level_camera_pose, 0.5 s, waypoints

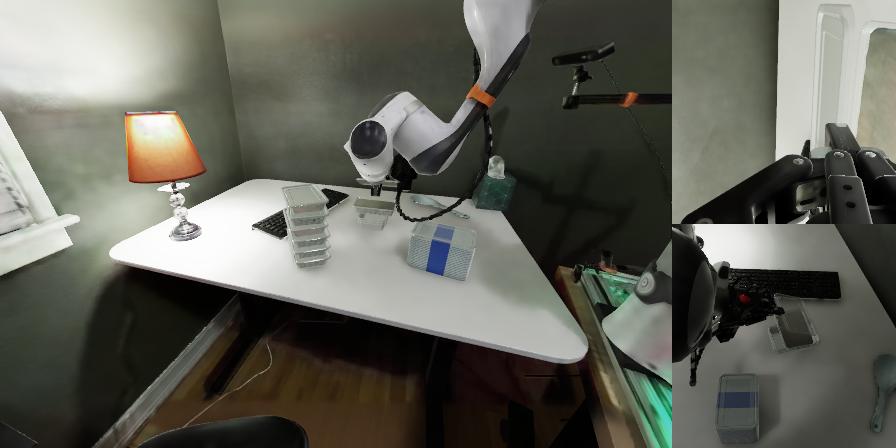R 136 238 778, 23 47 85, -12 88 -46, 2. Camera 414, 0 45 89, 100 0 0
R534559445523547585488588454002

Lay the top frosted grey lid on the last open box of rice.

R533560447522550584488587452000
